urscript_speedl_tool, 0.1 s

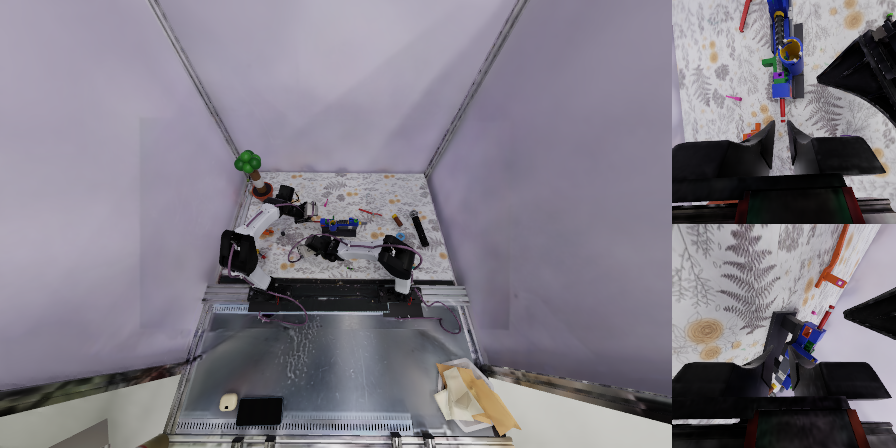R -54 891 434, -29 72 64, -28 -70 66, 24. L -124 836 514, 74 66 15, -2 24 -97, 19. Camera 972, 0 87 50, 100 0 0

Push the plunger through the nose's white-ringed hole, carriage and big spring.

speedl(in_tool([0.000, 0.000, 0.000, 0.00, 0.00, 0.00]), a=5) # right
rq_move(188) # right
speedl(in_tool([0.000, 0.000, 0.000, 0.00, 0.00, 0.00]), a=5) # left
rq_move(204) # left
